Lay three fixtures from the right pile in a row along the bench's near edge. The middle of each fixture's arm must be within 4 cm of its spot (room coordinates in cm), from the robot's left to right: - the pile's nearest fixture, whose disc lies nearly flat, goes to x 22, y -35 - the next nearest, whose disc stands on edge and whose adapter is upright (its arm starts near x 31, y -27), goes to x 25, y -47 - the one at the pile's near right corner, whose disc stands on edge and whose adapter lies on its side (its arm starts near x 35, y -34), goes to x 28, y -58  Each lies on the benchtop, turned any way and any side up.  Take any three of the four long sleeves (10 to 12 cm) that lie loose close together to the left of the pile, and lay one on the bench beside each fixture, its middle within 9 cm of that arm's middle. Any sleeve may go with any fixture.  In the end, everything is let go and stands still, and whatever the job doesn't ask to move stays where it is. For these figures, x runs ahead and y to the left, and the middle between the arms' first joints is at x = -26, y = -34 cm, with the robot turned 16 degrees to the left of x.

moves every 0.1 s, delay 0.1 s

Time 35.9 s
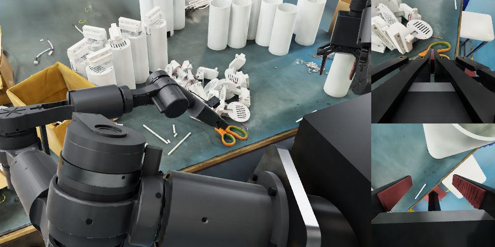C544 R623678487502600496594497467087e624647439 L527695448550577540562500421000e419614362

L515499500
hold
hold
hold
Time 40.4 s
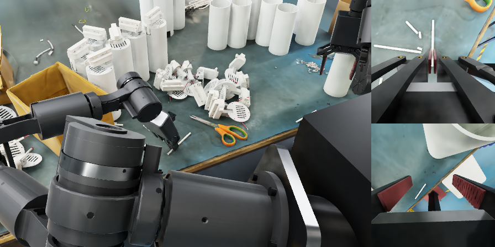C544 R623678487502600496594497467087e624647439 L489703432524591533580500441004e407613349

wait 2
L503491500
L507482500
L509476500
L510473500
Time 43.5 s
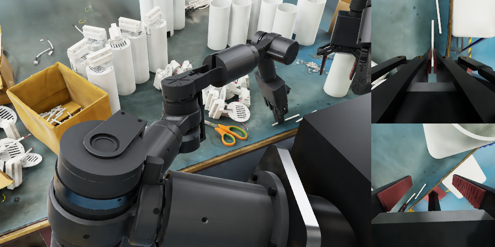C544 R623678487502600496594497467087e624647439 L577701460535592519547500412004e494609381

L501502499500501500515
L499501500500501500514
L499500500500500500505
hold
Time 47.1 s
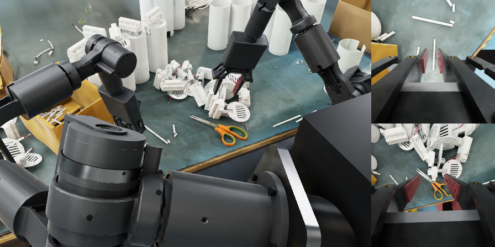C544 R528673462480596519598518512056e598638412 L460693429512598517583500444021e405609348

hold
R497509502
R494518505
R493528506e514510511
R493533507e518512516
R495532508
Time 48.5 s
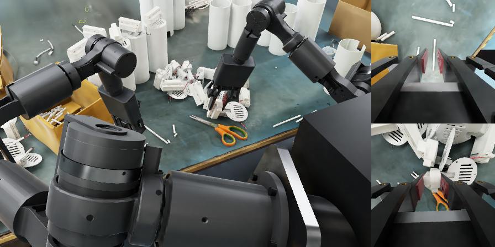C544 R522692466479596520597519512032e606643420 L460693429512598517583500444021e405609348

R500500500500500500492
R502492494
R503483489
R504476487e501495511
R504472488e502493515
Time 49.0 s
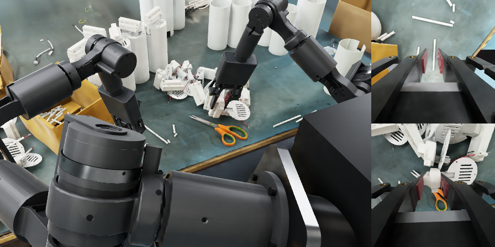C544 R524688463479596519598519511032e606642420 L460693429512598517583500444021e405609348

R503483495
R500494500
hold
hold
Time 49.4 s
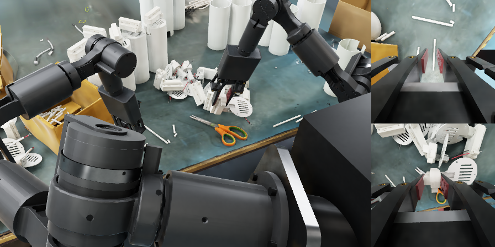C544 R524682461479596520597519512032e606641423 L460693429512598517583500444021e405609348

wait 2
R513499494498496500490
R525498487496492499490
R539497486493485498490
R546495486491480498490e527508525
R542505500491481497490e528505527
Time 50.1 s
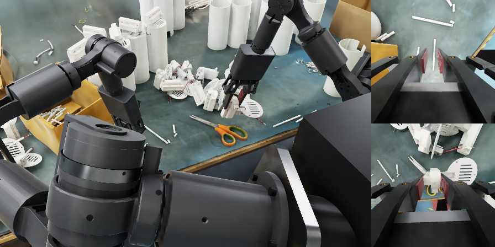C544 R536681455478597509594519528032e612644427 L460693429512598517583500444021e405609348

R535516513492483496490
R523521516494490497490
R515522513497494498490
R507518508499497499490
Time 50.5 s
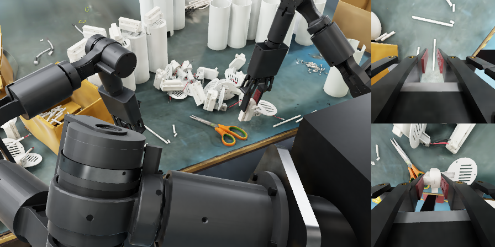C544 R548687459482598495587518545032e621646435 L460693429512598517583500444021e405609348

R504515504
R501508502500500500527
R500502501500500500527
R500500500500500500522
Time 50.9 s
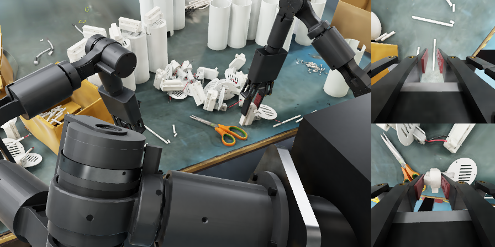C544 R549692460483598494587518546043e623647435 L460693429512598517583500444021e405609348

R500500500500500500506
hold
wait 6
R499489505500498500500
R498477509501496499500
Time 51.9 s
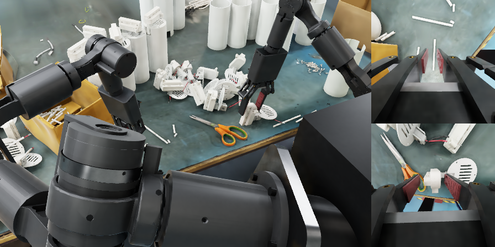C544 R549691460483598494586518547057e623646436 L460693429512598517583500444021e405609348

R491471515504483498511
R485471519507471498511
R481472521509467498509
R479474519509467498500
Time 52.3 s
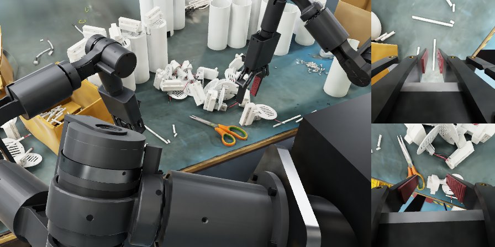C544 R545681466487599496568512572065e618636444 L460693429512598517583500444021e405609348

R476476516509467500500
R473477515509467501500
R469482512509468502500
R465485509508470503500e485479500
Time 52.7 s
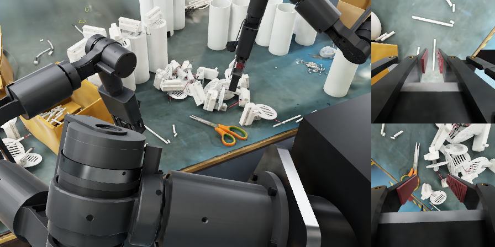C544 R535672473486599503524501597066e613623450 L460693429512598517583500444021e405609348

R473498505504483502500e487489495
R480509502501496501500
R491508500
R498503499
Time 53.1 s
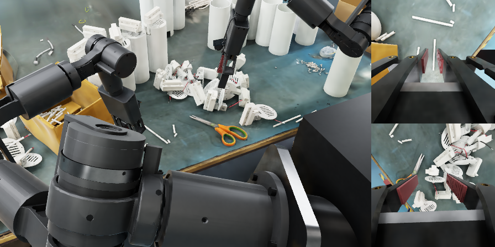C544 R525672475483598505503495600066e609618449 L460693429512598517583500444021e405609348

hold
hold
R497509501501502500500
R494519502
R493529502500503500500
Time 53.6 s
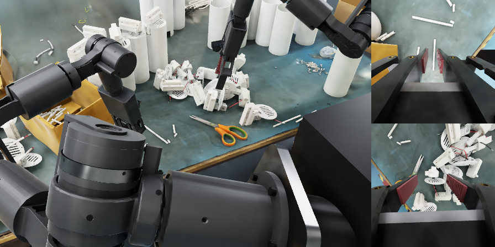C544 R524674476483598506505494600066e608619448 L460693429512598517583500444021e405609348

R493534502500504500500
R494533501
R495530500
R497523500
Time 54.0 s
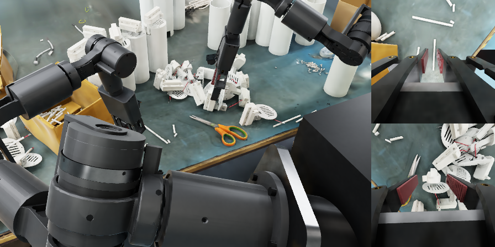C544 R521686477483598507508494599066e608622446 L460693429512598517583500444021e405609348

R498517500
R499509500499500500468
R500503500500500500468
R500500500500500500477
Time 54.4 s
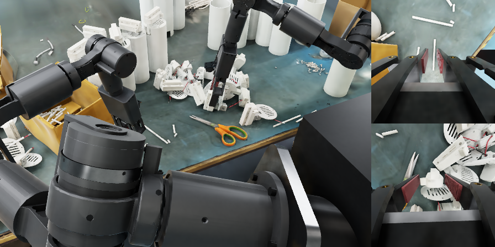C544 R520692477483598507508494600052e608624445 L460693429512598517583500444021e405609348

R500500500500500500489
R500500500500500500489
R500500500500500500489
R501492497
R501484495
R502474495
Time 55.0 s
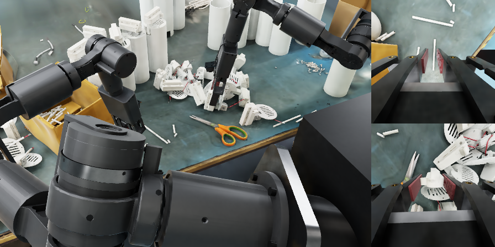C544 R521691476484598507508494600046e608624445 L460693429512598517583500444021e405609348

R503467495
R504463496
R504462497e493490501
R504467498e493491499
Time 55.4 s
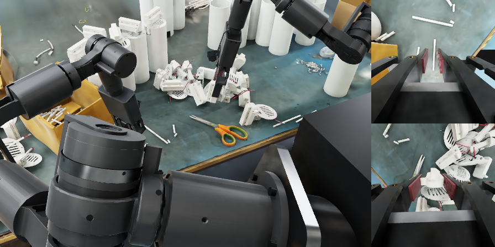C544 R522678473484598507508495600046e607620446 L460693429512598517583500444021e405609348

R503473498
R501485498
R500495500
hold
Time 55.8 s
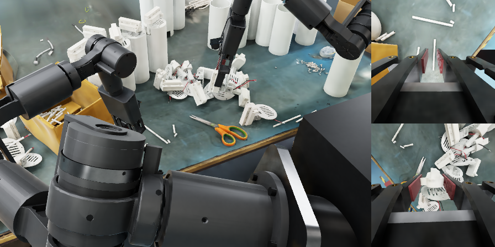C544 R523669473483598507508494600046e606618446 L460693429512598517583500444021e405609348

hold
R514503502500505500490
R527506504500509500490
R540507507500522500490
R545505509500534500490
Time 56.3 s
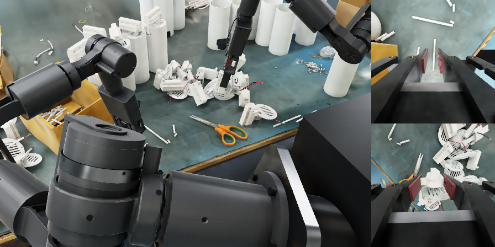C544 R530670474484598509520495598046e609623447 L460693429512598517583500444021e405609348

R547504509500537499490
R546503509500537499490
R545504508500537500490
R545505508501537500490e508521487
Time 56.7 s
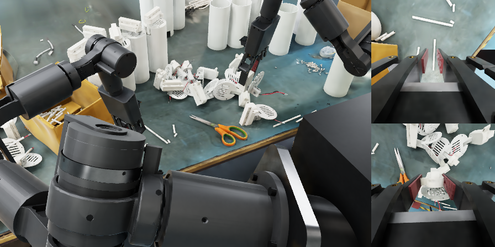C544 R549671478491598515569495573046e616632446 L460693429512598517583500444021e405609348

R545508507500538500490e506521486
R544510506500539500490
R543515507500538500490
R541519506500537500490
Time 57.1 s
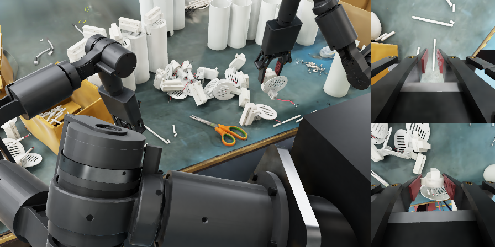C544 R567675481501598518597495524046e619640441 L460693429512598517583500444021e405609348

R536524505499534500490
R531528504499530499490
R522528502500519499490
R514526501500508500490
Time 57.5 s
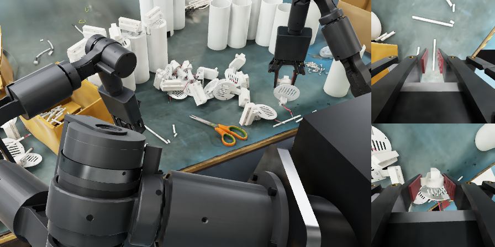C544 R581684483509598515597495478046e622646436 L460693429512598517583500444021e405609348

R507521500
R503516500
R501508500500500500522
R501503500500500500522
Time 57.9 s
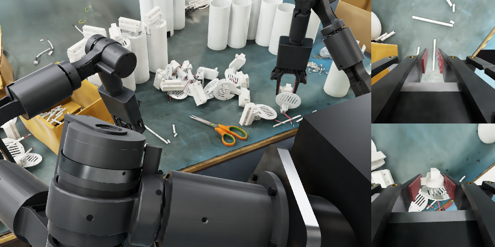C544 R584692484509598515596495473047e625650432 L460693429512598517583500444021e405609348

R500500500500500500519
R500500500500500500505
hold
hold
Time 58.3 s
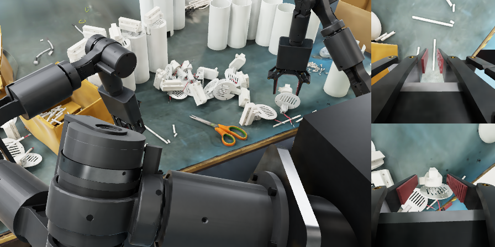C544 R584692484509598515596495473066e625650433 L460693429512598517583500444021e405609348

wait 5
R496488499500501500500
R492476497499502500500
R479465499498514502465
R468460501498527503465
R458463503498532505474
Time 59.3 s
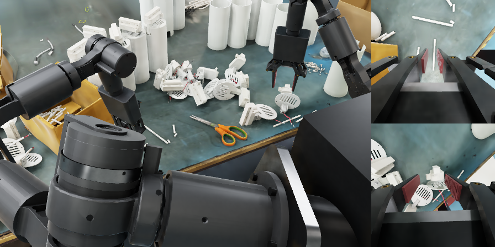C544 R579682483510599512591496458048e617643435 L460693429512598517583500444021e405609348

R453468504497533506494
R450475505498534506506
R448479505499534506500
R446486505499533506500
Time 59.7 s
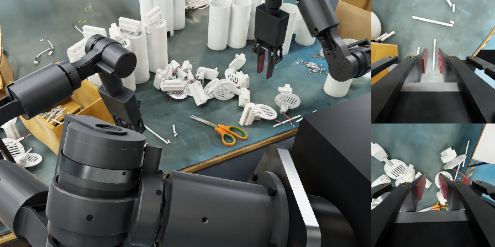C544 R560671485506600505558500419030e599626434 L460693429512598517583500444021e405609348

R446491506499533506500
R448500506500528505500
R450508506501523504500
R467515504501512502500
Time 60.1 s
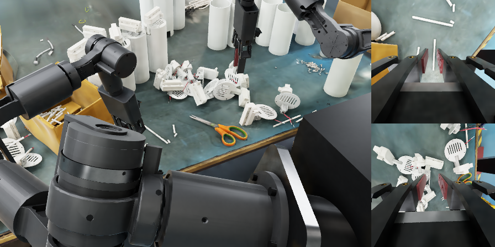C544 R539669489500600503514503401030e589610431 L460693429512598517583500444021e405609348

R482517502
R493511500e503497506
R498503500e503500505
hold
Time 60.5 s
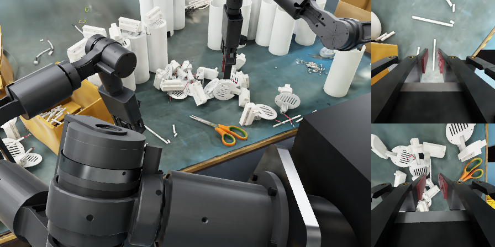C544 R531674488499600504508504400030e588605432 L460693429512598517583500444021e405609348

hold
hold
hold
R503514503
R505527505
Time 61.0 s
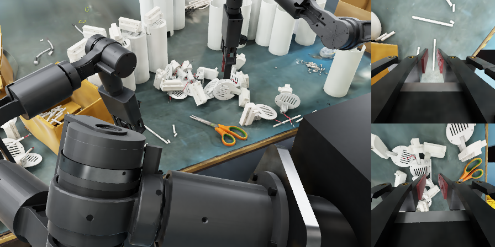C544 R531675489499600504508504400030e588605432 L460693429512598517583500444021e405609348

R505536505
R503538504
R502531502
R501523500
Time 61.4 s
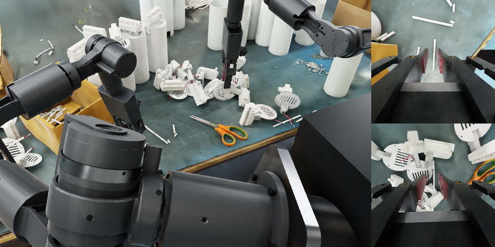C544 R533688491499600504508504400030e590611433 L460693429512598517583500444021e405609348

R500512500500499500470
R500504500500499500470
R500500500500500500480
hold
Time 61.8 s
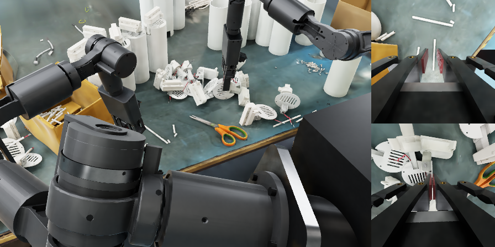C544 R533692492499600504508504400001e591612433 L460693429512598517583500444021e405609348

hold
hold
R502492497
R503485494
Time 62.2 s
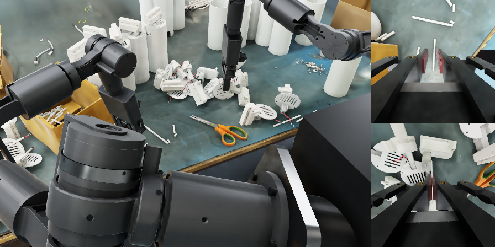C544 R533692491499600504508504400001e591613433 L460693429512598517583500444021e405609348

R505474493e503504501
R507467493e503502503
R509464497
R509463500
